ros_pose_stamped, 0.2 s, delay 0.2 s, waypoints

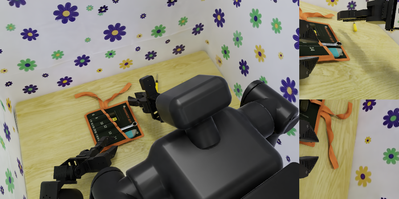R 485 -67 64, 79 12 -60, 9 -99 -8, 29. L 335 119 60, 41 -75 -52, -70 10 -71, 28. Camera -203 281 1108, 50 -31 -81, -53 -85 0
right_pose: {position: {x: 0.4850, y: -0.0665, z: 0.0640}, orientation: {x: -0.894, y: -0.021, z: -0.445, w: 0.054}}
right_gripper: {position: 0.0285}
left_pose: {position: {x: 0.3348, y: 0.1188, z: 0.0597}, orientation: {x: 0.456, y: -0.743, z: 0.490, w: 0.022}}
left_gripper: {position: 0.0284}

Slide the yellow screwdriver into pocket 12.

right_pose: {position: {x: 0.4854, y: -0.0837, z: 0.0646}, orientation: {x: -0.897, y: 0.029, z: -0.440, w: 0.025}}
right_gripper: {position: 0.0293}
left_pose: {position: {x: 0.3345, y: 0.1192, z: 0.0594}, orientation: {x: 0.456, y: -0.743, z: 0.490, w: 0.022}}
left_gripper: {position: 0.0296}
